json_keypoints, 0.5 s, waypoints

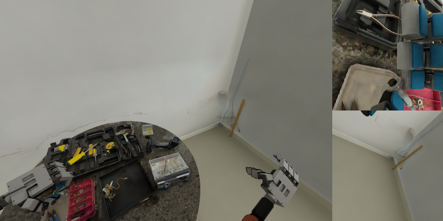R 561 -507 45, 70 11 -71, -12 99 3, 142, tips -101 -34 150, -164 -201 127, -134 -218 125, -105 -237 123. L 435 481 67, 27 12 -96, 94 -24 24, 0, tips -98 73 130, -83 89 115, -48 86 87, -24 101 77. Base. Camera 122 -1 719, 83 0 -55, 0 -100 0
{"right": {"points": [477.5, -520.6, 130.2, 571.0, -587.5, 42.4, 551.4, -427.3, 47.9], "thumb": [-101.4, -33.5, 149.5], "index": [-163.9, -200.5, 126.8], "middle": [-134.4, -218.5, 125.1], "ring": [-105.2, -236.6, 122.6]}, "left": {"points": [402.4, 467.3, 181.6, 444.3, 479.0, 69.3, 425.5, 483.8, 64.6], "thumb": [-98.4, 73.5, 130.2], "index": [-82.8, 88.8, 115.4], "middle": [-47.9, 86.4, 87.0], "ring": [-23.7, 101.5, 77.3]}, "base": [0.0, 0.0, 0.000]}

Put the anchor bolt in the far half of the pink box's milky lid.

{"right": {"points": [477.6, -520.9, 131.6, 571.1, -587.9, 43.9, 551.4, -427.7, 49.3], "thumb": [-101.5, -33.8, 149.5], "index": [-163.8, -200.3, 127.0], "middle": [-134.8, -219.0, 124.8], "ring": [-105.1, -236.5, 122.7]}, "left": {"points": [393.3, 488.1, 157.7, 437.0, 502.5, 46.4, 418.0, 506.3, 41.2], "thumb": [-98.2, 73.8, 129.7], "middle": [-48.0, 86.5, 87.3], "ring": [-23.8, 101.6, 77.5]}, "base": [0.0, 0.0, 0.001]}
